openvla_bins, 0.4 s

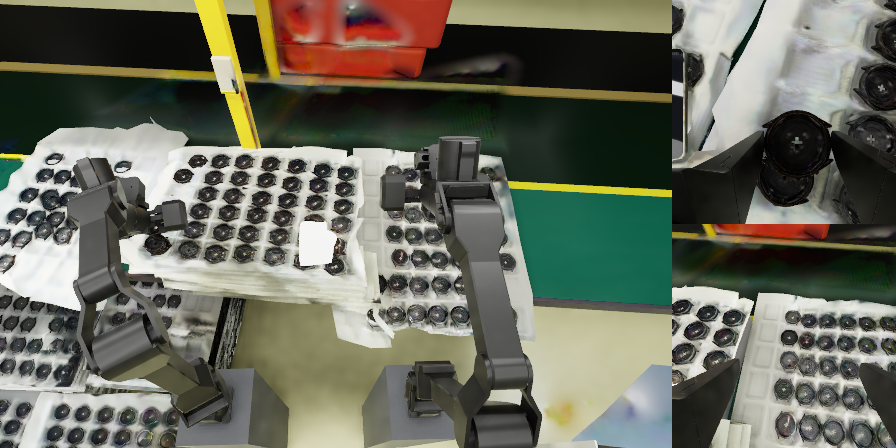R 167 -76 731, -5 -30 95, 100 -2 4, 86. L -406 2 840, -8 9 99, 98 -16 9, 43. Camera 848, 1 -53 -85

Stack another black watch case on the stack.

128 128 128 128 128 128 255 127 149 120 127 127 129 108
